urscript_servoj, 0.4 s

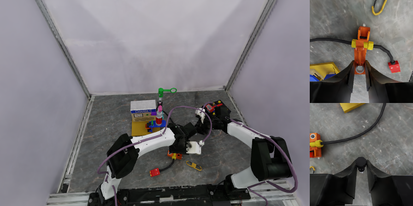R joints 1 87 49 -17 -48 -47, 335 -190 104, 36 76 -54, 90 -43 -1, 20. L joints -61 115 93 -56 2 42, 212 -52 88, 7 -22 -97, -97 23 -12, 24. Camera -123 67 893, 65 -2 -76, -5 -100 -2
servoj([0.0143, 1.5231, 0.8521, -0.3030, -0.8362, -0.8199]) # right
rq_move(195) # right
servoj([-1.0725, 2.0083, 1.6300, -0.9692, 0.0369, 0.7299]) # left
rq_move(184) # left

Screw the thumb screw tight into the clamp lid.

servoj([0.0147, 1.5265, 0.8558, -0.3038, -0.8348, -0.8241]) # right
rq_move(255) # right
servoj([-1.0738, 2.0343, 1.6205, -0.9763, 0.0294, 0.7298]) # left
rq_move(255) # left
